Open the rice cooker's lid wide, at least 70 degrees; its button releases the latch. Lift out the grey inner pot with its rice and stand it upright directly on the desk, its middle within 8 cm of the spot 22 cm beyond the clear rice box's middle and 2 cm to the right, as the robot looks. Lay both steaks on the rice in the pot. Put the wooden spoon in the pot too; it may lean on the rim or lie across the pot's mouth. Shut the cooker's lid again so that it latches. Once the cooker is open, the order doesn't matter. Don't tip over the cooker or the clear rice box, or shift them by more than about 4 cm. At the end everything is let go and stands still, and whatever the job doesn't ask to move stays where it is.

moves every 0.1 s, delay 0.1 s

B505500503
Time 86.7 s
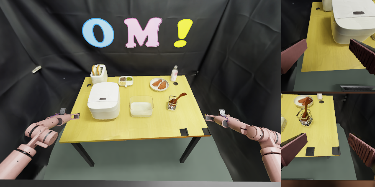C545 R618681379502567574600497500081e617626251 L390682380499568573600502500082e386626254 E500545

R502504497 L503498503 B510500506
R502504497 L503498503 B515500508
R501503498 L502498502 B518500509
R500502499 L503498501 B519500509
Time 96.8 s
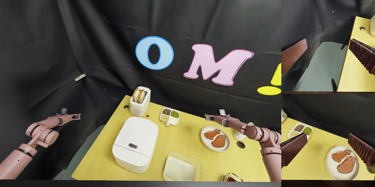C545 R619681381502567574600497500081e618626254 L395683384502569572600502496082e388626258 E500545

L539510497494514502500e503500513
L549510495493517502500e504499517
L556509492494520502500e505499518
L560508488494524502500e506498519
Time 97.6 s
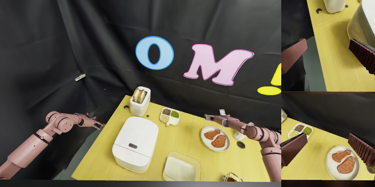C545 R619681381502567574600497500081e618626254 L441690373536582545576502435082e392624273 E500545

L559494465497532501500e507494522
L552491465499532500500e506494520
L545490464499530499500e506494518
L538489465500528499500e506494517
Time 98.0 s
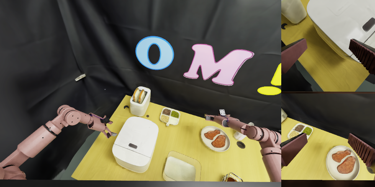C545 R619681381502567574600497500081e618626254 L466688357551584519536500407082e395622282 E500545

L532489466500526499500e506494515
L525490470500522498500e505495513
L519491475501518498500e503496510
L512494482501513499500e502497507
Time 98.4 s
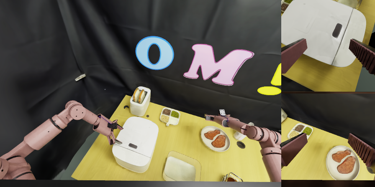C545 R619681381502567574600497500081e618626254 L478684342557582499500499400082e397619288 E500545

L506496490500507500500e502498505
L502498497e501499502
hold
hold
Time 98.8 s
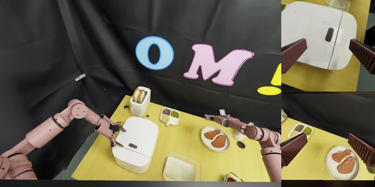C545 R619681381502567574600497500081e618626254 L481682338557582494490500400082e398619290 E500545

hold
hold
R496501497 L504504499500500500460
R491501495499501500500 L509507498500500500460
R488501494498502501500 L511508497500501500460
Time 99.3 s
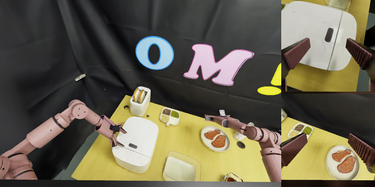C545 R618682380503567574600496499081e617626253 L482683338556582494490499400062e398619289 E500545

R488501493499502501500 L511508497500501500460
R488501493499502500500 L511507497500500500463
R489501494 L510507497500500500477
R489501495499502501500 L510507497
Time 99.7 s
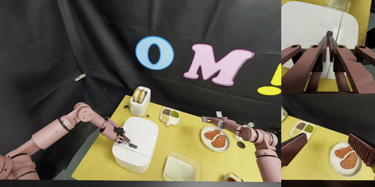C545 R613682378505569573600496497081e610627251 L486686337556582494489499401003e402619289 E500545

R490502494 L510507497
R489501494499502501494 L510507497
R489501494498502501494 L510507497
R488501494498501501495 L509509498
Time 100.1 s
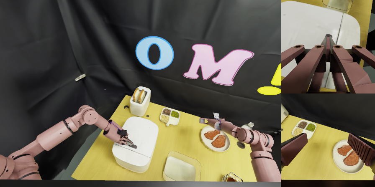C545 R609683375506570571600497494079e604627250 L491690335556582493490499401000e405619289 E500545

R488501494499501501500 L507511498
R489501494499502500500 L504510499
R489501494 L501510500
R488501494499502501500 L500507500
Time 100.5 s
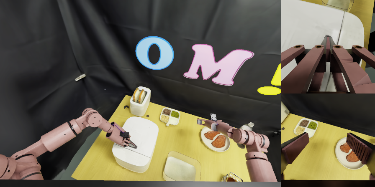C545 R604683372507572570600498492076e598626249 L493694335556582493489499401000e407618289 E500545

R488502493 L500505500
R488501494498502501500 L500504500
R489502493 L500503500
R489501494499501501495 L500503500
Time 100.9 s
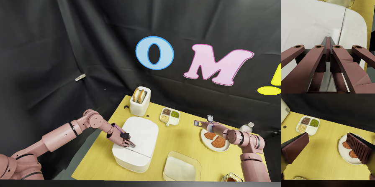C545 R599684370508573568599498489076e591625248 L493696335556583493489500401000e407618289 E500545

R488501494499502501495 L500503500
R489501494499502500495
R489501494499502500500
R488501494499502501500 L500495501
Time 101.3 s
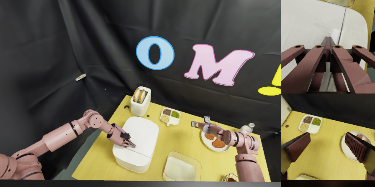C545 R595684367510574566599499487071e585624246 L493696335556582493489499401000e407618289 E500545

R488501493 L500489501
R489501494498501501500 L501487502
R489502494 L501487502
R489501494499502501500 L501487501
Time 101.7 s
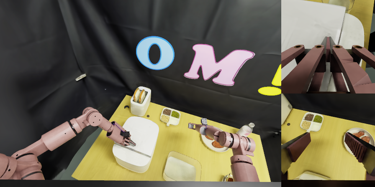C545 R590685364510576564599499485071e580622245 L494692335557582493489500401000e407618289 E500545

R489501493 L501487501
R488501494499502500495e501500498 L499488498
R489502494498502500495e504501499 L497490494
R488500495499501500494 L495492491
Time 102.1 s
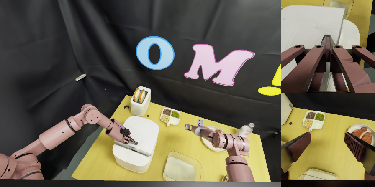C545 R585685361512577562598500482069e576620244 L494686335557582494489500401000e406618289 E500545

R489501494499502501500 L494494489
R488502493e499499498 L494495489
R489501493498501500500e504501499 L495495489
R489501494498501500500 L495495489
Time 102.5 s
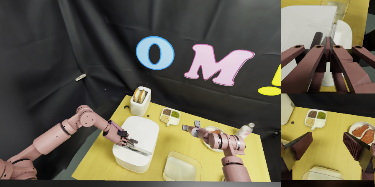C545 R580686359512578561598501479065e575619243 L491683331557582494489500401000e404620285 E500545

R489500495 L494495489
R489501494499502501500 L494495489
R489502493e504502501 L495495489
R488501494499502501500e510504502 L493495491500498500514
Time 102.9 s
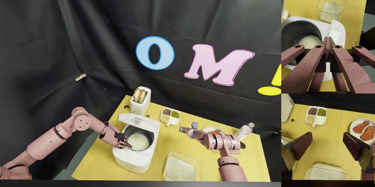C545 R576686356513580559597501477065e572618242 L489681326557582494489500401000e401622281 E500545

R490501494498501499500 L491494492500497500506
R489501494498501500495 L489497495499495500506
R488501494499501501495e504502501 L488498500500492500500
R489501494499502501500e508504502 L488500503500491501506
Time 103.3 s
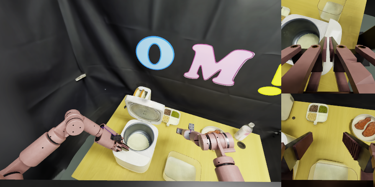C545 R571687353514581557597501475062e573618242 L485679324557582497496500400005e399624276 E500545

R489500495 L489501506499491501506
R489501495499501500500 L489501508499490500509
R489502494 L489501508500490500506
R488501494499502501500e507504505 L490502508500490501509
